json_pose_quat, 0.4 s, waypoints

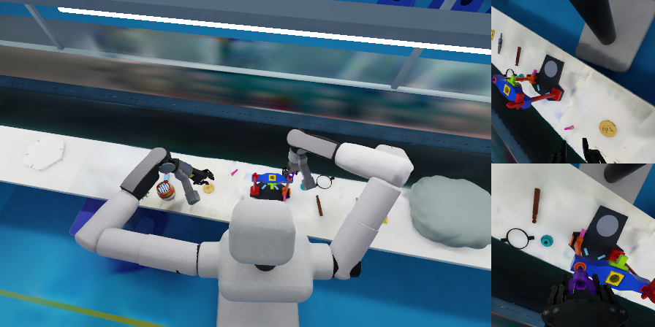R 404 -132 237, 0 1 -100, -32 95 1, 41. L 364 233 244, 12 -48 -87, -37 79 -49, 27. Camera -113 34 1297, 47 3 -88, 2 -100 -2
{"right": {"position": [0.404, -0.132, 0.237], "rotation": [0.000, -0.162, 0.987, 0.003], "gripper": 0.041}, "left": {"position": [0.364, 0.233, 0.244], "rotation": [0.009, -0.196, 0.946, -0.257], "gripper": 0.027}}

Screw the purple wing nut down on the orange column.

{"right": {"position": [0.404, -0.131, 0.231], "rotation": [0.001, -0.162, 0.987, 0.004], "gripper": 0.000}, "left": {"gripper": 0.028}}
